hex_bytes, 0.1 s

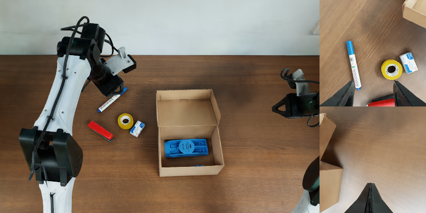R 376 724 398, -48 82 32, 88 43 21, 1. L -128 707 466, 29 94 20, 60 -1 -80, 44. Camera 868, 1 87 49, 100 -2 0

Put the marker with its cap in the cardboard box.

800800800800800800FC37A875B8BF8377D378C81F
